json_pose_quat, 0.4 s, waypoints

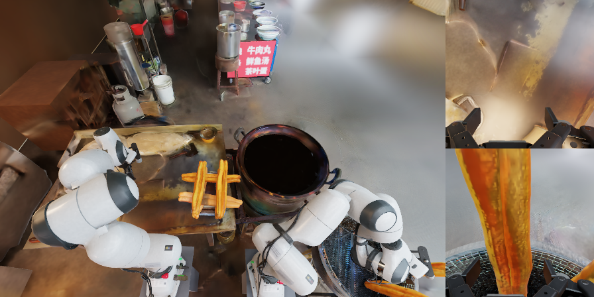R 15 -953 67, -18 -67 -72, -96 28 -2, 89. L 406 504 232, 0 1 -100, -85 -53 0, 90. Camera -120 -38 1156, 62 2 -78, 4 -100 0
{"right": {"position": [0.015, -0.953, 0.067], "rotation": [0.293, 0.555, -0.744, 0.229], "gripper": 0.089}, "left": {"position": [0.406, 0.504, 0.232], "rotation": [0.001, -0.874, 0.486, 0.003], "gripper": 0.090}}

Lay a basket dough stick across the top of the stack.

{"right": {"position": [0.014, -0.957, 0.056], "rotation": [0.293, 0.554, -0.745, 0.230], "gripper": 0.050}}
